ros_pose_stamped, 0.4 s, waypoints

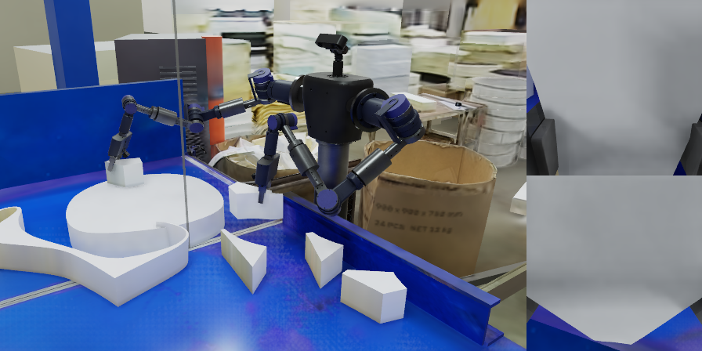R 743 -679 208, 29 -25 -93, 65 76 0, 63. L 387 89 226, 8 -11 -99, -81 -59 0, 42. Camera 1325 1482 931, -52 -78 -34, -83 56 0
right_pose: {position: {x: 0.7427, y: -0.6791, z: 0.2081}, orientation: {x: 0.337, y: 0.921, z: -0.069, w: 0.181}}
right_gripper: {position: 0.0631}
left_pose: {position: {x: 0.3874, y: 0.0893, z: 0.2257}, orientation: {x: 0.889, y: -0.452, z: 0.062, w: 0.032}}
left_gripper: {position: 0.0419}

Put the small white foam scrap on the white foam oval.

right_pose: {position: {x: 0.7425, y: -0.6787, z: 0.2068}, orientation: {x: 0.337, y: 0.921, z: -0.069, w: 0.181}}
right_gripper: {position: 0.0900}
left_gripper: {position: 0.0000}
